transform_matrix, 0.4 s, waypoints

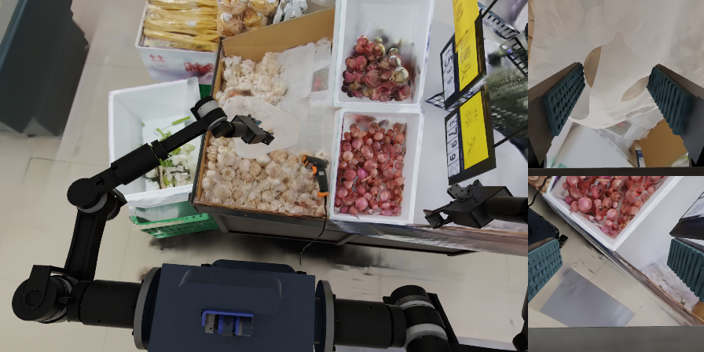R 300 -498 453, 29 -1 -96, 61 -77 20, 84. L 608 -19 182, 45 -31 -84, 66 75 7, 56. Camera 54 -45 1295, 32 1 -95, 7 -100 1
right matrix: 0.737 0.611 0.289 0.300 0.641 -0.768 -0.013 -0.498 0.214 0.195 -0.957 0.453; gripper: 0.084
left matrix: -0.607 0.657 0.448 0.608 0.582 0.751 -0.312 -0.019 -0.541 0.072 -0.838 0.182; gripper: 0.056

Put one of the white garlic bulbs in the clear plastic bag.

left matrix: -0.607 0.657 0.448 0.611 0.582 0.751 -0.312 -0.019 -0.541 0.071 -0.838 0.170; gripper: 0.051
